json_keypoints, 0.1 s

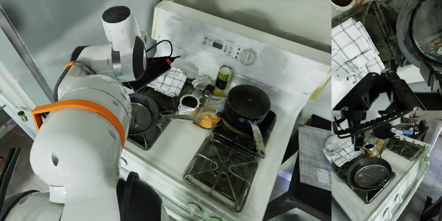R 608 335 187, 26 4 -96, -86 46 -21, 42. Camera 151 -12 797, 52 28 -81, 48 -88 1
{"arm": {"points": [576.4, 330.1, 302.8, 634.4, 320.5, 193.7, 580.8, 349.0, 180.4]}}

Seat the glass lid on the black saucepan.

{"arm": {"points": [509.9, 315.1, 299.0, 555.5, 308.4, 182.9, 503.3, 352.8, 180.2]}}
